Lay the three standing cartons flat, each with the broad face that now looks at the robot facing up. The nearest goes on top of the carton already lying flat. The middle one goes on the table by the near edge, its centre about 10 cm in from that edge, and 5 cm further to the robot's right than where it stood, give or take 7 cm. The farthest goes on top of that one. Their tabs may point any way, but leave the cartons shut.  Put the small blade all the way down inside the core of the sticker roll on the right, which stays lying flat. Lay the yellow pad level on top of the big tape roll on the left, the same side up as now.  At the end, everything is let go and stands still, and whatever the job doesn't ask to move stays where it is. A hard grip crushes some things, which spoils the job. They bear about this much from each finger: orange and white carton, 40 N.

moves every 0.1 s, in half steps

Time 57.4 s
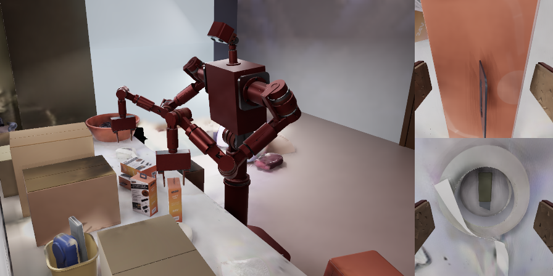C520 R375700785500600500590500544074e438657797 L464683606500600500599500513073e518648579 E500560

L500514500
L500510500
L500512500
L500508500500502500469
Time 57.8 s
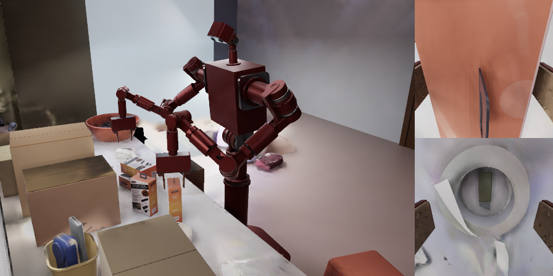C520 R375700785500600500590500544074e438657797 L464686606500600500599500513063e519648579 E500560

L500502500500502500469
L500500500500500500489
L502500501500500500491
L500500500500500500491
L500500500501500498491
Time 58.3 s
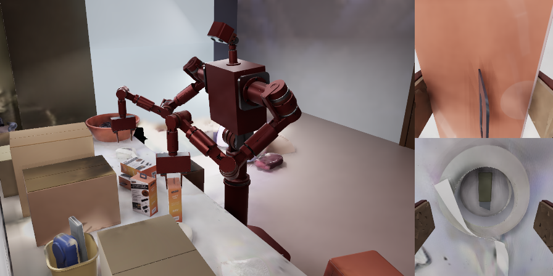C520 R375700785500600500590500544074e438657797 L464686606500600500599500513052e519648579 E500560

L506492501
L511482501
L513478502
L513476502
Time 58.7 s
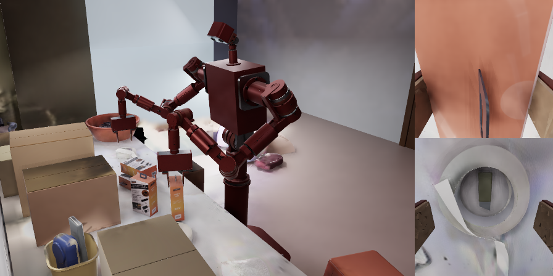C520 R375700785500600500590500544074e438657797 L466684606501600500599499513052e519648578 E500560

L514474502
L508484502
L506490501
L508486502
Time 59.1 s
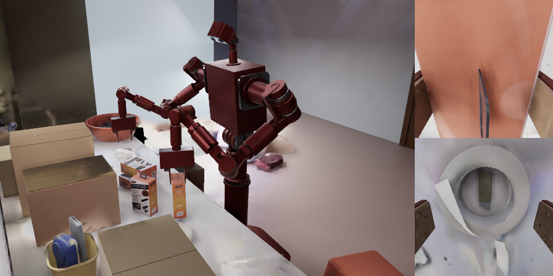C520 R375700785500600500590500544074e438657797 L468679606501600500599499513052e518648578 E500560

L504490502
hold
hold
hold
L507500503505492498490
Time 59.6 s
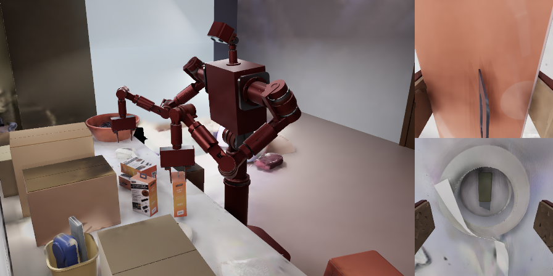C520 R375700785500600500590500544074e438657797 L468679606501600500599499513052e518648578 E500560

L514500509512484494490
L518500513518480491490
L521500517522476491490
L523500518523472489490
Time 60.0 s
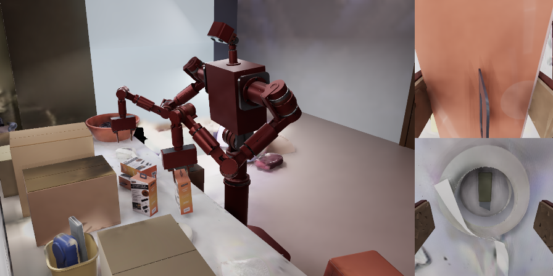C520 R375700785500600500590500544074e438657797 L472678609506599515595490530052e520651580 E500560

L524500516523472489490
L523500518523474489490
L523500518523474489490
L523500518522474491490e526518492
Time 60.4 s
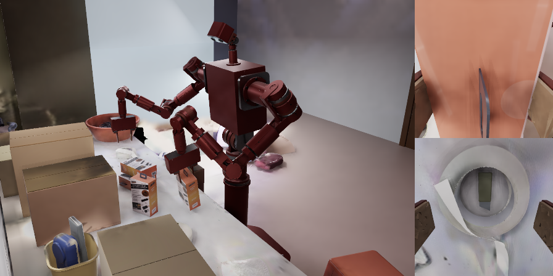C520 R375700785500600500590500544074e438657797 L477678613509594533586476546052e525655581 E500560

L524502516523474489490e529520490
L521504512521474488490
L520504514521472488490
L518504513523472489490
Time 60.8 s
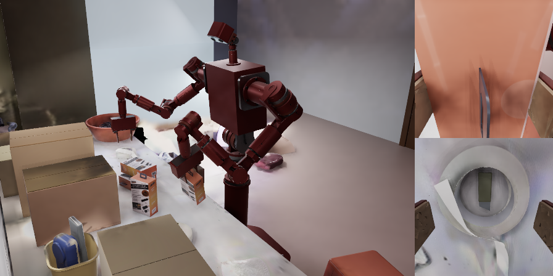C520 R375700785500600500590500544074e438657797 L481679616508587549572461557052e531660582 E500560

L516506512522474491490
L515510514522472491490
L515510511523472489490
L513512511523474489490
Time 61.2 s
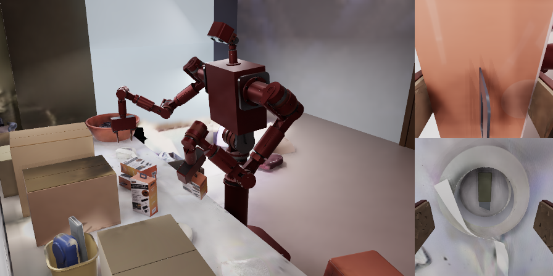C520 R375700785500600500590500544074e438657797 L484680619503577564556446562052e539666584 E500560

L513514511523474489490
L512516508523472489490
L510516507523472489490
L507518508523472489490
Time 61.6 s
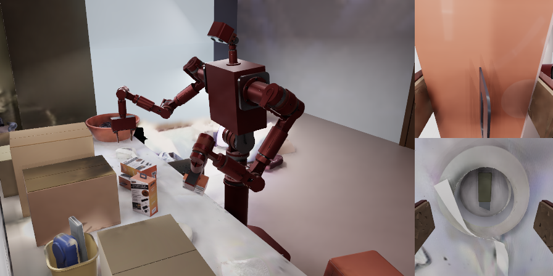C520 R375700785500600500590500544074e438657797 L486684620494565576538432562052e548671588 E500560

L507520508523472489490
L506522505523474489490
L505524504523474489490
L505524504521472488490
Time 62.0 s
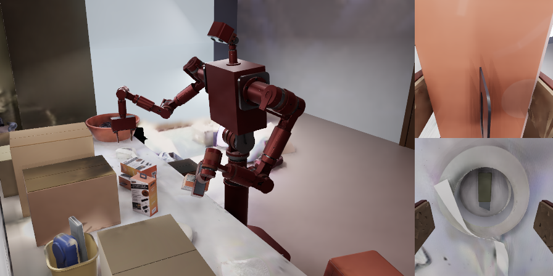C520 R375700785500600500590500544074e438657797 L488688621482553583520420556052e558675593 E500560

L505526504523472489490
L504526502523472489490
L504526502523472489490
L505526504522474491490
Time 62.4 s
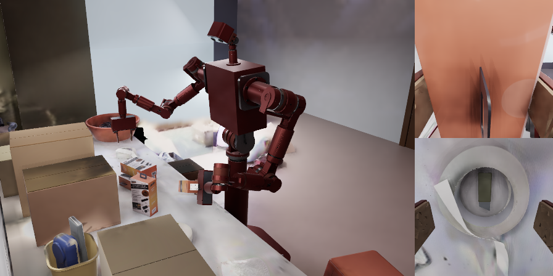C520 R375700785500600500590500544074e438657797 L488694621468541585503410544052e567678600 E500560

L505524504523472489490
L503524504521474488490
L503526504520476490490
L501524503517480493490e535500519
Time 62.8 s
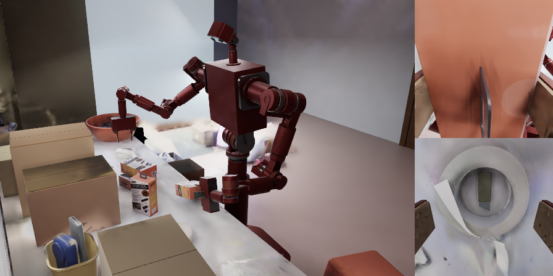C520 R375700785500600500590500544074e438657797 L489699622455531584489405529052e575678608 E500560

L501522503513484495490e531500510
L502520501506492496490
L502518501
L500514500
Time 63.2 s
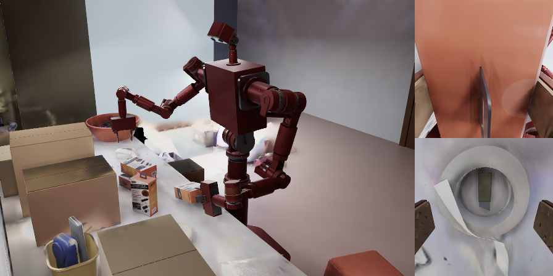C520 R375700785500600500590500544074e438657797 L489703623451528583486404525052e578678609 E500560

L500510500
L501508498496500498507
L499508497493500497500
L501512498490500493514e513498491
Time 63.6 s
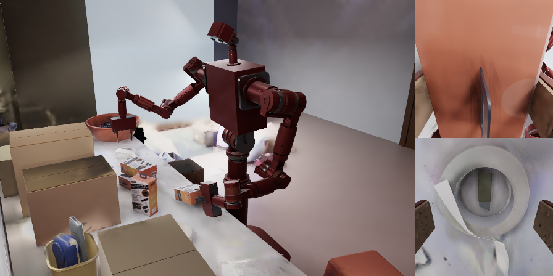C520 R375700785500600500590500544074e438657797 L489704622452530582485405526053e578678609 E500560

L501516498486498491506e514498489
L502518496486500491507
L503516499486500491508
L507512490489500495508
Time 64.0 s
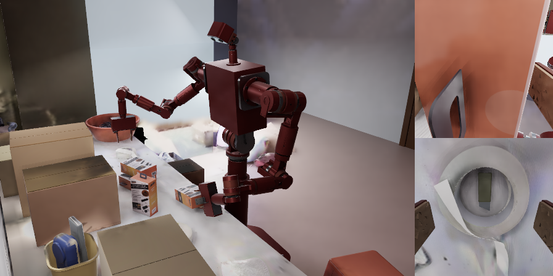C520 R375700785500600500590500544074e438657797 L489708621454543578478410536070e580678607 E500560

L511510481493500497505
L514506476
L514502476
L514500476
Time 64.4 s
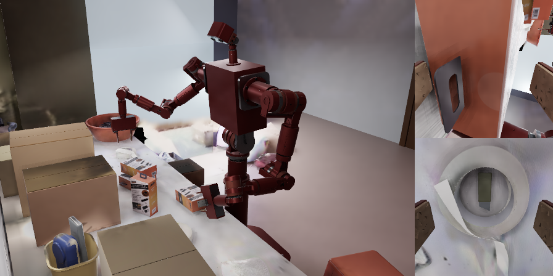C520 R375700785500600500590500544074e438657797 L492709617454545576477411539073e582678605 E500560

L512500479
L510496483495500497500
L510494485491500496500
L508494484491500496500
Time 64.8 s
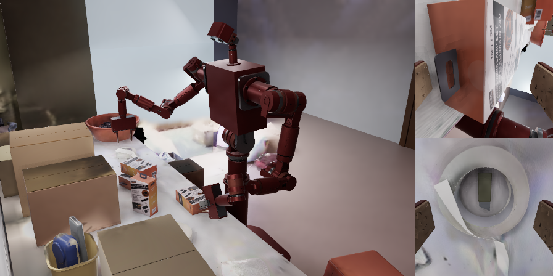C520 R375700785500600500590500544074e438657797 L494708613455549575475413542073e583678603 E500560

L505496489495500496500
L502488496486500491500
L501478498474500485500
L500484500480502491500
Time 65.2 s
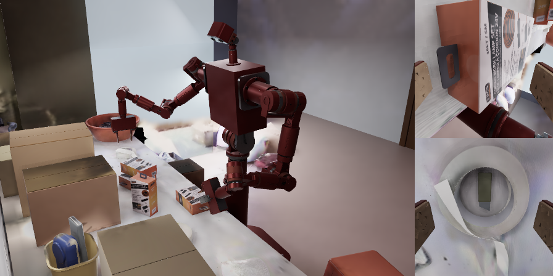C520 R375700785500600500590500544074e438657797 L495705612459560568469420552073e582678601 E500560

L500484500480502491500
L501478498475500483500
L500482500483500490500
L498488499487500494500
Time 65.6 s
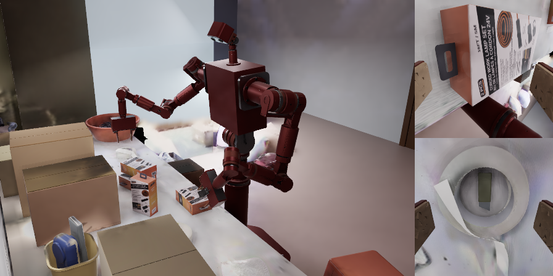C520 R375700785500600500590500544074e438657797 L495702612465573559463431562073e578677599 E500560

L500490500486500493500
L498492499491502496500
hold
hold
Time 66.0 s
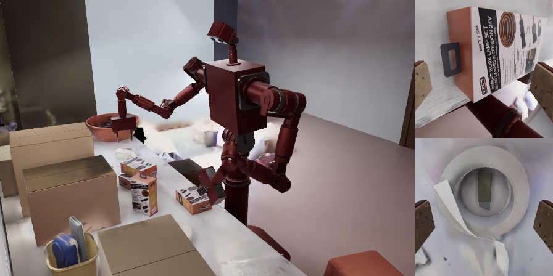C520 R375700785500600500590500544074e438657797 L495701611467577555461436566073e576677599 E500560

hold
hold
L495498502e494500499
L477488511498508504500e471498491
L454476522497518505500e441494479
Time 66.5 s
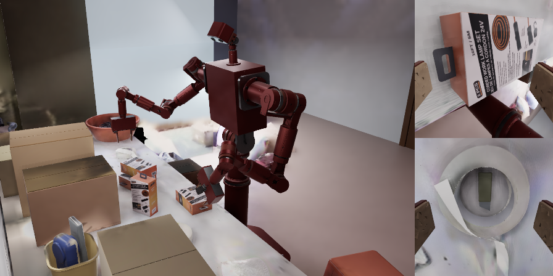C520 R375700785500600500590500544074e438657797 L492699613468577556464436568073e571677597 E500560

L435464529497526507500e414488468
L423452532492534507500e391478459
L417442529488538507500e375464456
L415434524483538507500e369448455
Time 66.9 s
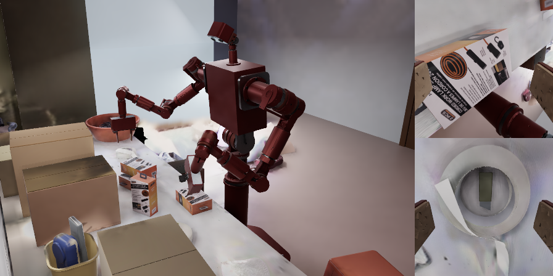C520 R374700784500600500590500544074e438657797 L476689619479579557485440578073e549670589 E500560

L418430518479538507500e367432454
L425426508475536506500e370416457
L430422497472534502500e377404461
L439422488469528500500e389396467
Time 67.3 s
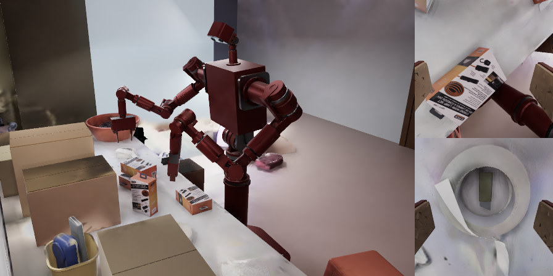C520 R374700784500600500590500544074e438657797 L461674621491589546508455589073e524654580 E500560

L447424481469522500500e407396475
L455430478471516500500e425402481
L466438479475512501500e444416487
L476452482481508502500e462436491
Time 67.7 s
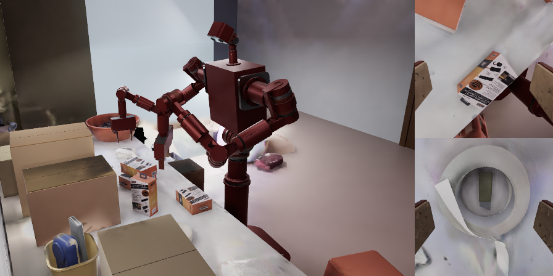C520 R374700785500600500590500544074e438657797 L453662617495595530518471594073e509636577 E500560

L486472487489504499500e478460494
L494490495e492484498
L498498499
hold
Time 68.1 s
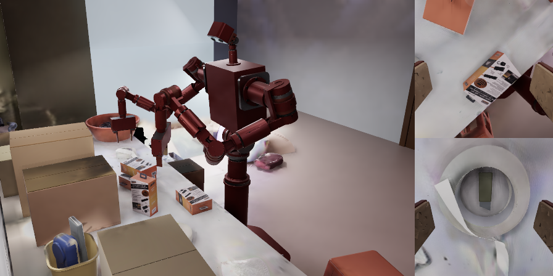C520 R374700785500600500590500544074e438657797 L451658616496597526519476595073e506631577 E500560

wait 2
L496502505498504499500e496496503
L483512516496514498500e486482511
L468524529492522498500e474468521
L453532533487528498500e466452535
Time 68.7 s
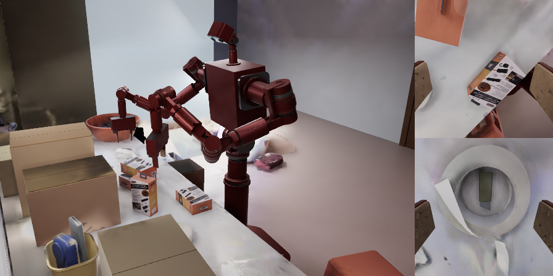C520 R374700784500600500590500544074e438657797 L447662620500598521531480593073e503626580 E500560

L443538526483530498500e461442544
L438536510480528499500e461436548
L435528493479524503500e468438549
L438518481480518506500e475446543
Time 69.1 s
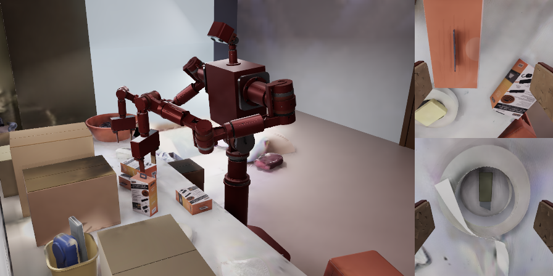C520 R374700784500600500590500544074e438657797 L434669621503600506550493587073e496614589 E500560

L450508476484512506500e483458536
L467500480491506505500e490474522
L486498493e497490507
hold
